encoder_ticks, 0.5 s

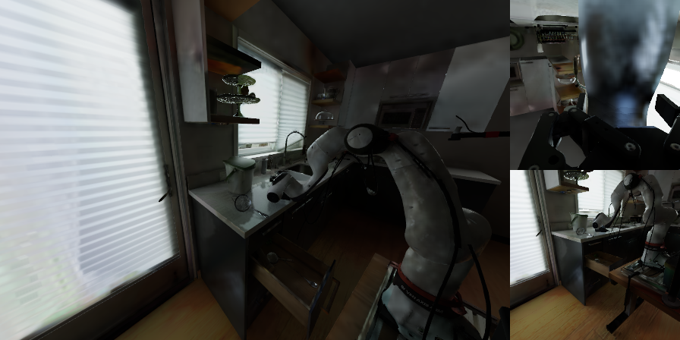R joints -13 33 20 -109 -122 100 141, 743 -152 123, 57 -82 3, 82 57 0, 89. Camera 63 627 469, 76 -58 -29, -60 -80 3
1896,2426,2279,809,663,3189,3653,89

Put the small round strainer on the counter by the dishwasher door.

1910,2327,2309,709,726,3173,3649,89
